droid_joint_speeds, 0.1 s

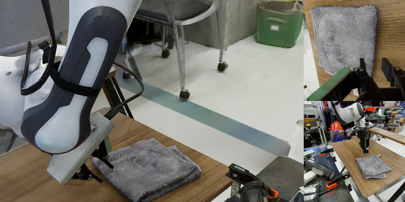R joints 19 45 -4 -103 -39 125 52, 570 44 48, -8 -59 -81, 9 80 -59, 32. Camera -50 534 630, 62 -63 -47, -72 -70 0

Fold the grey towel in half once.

[-0.03, 0.05, -0.02, 0.01, -0.03, 0.04, -0.01, 0.72]
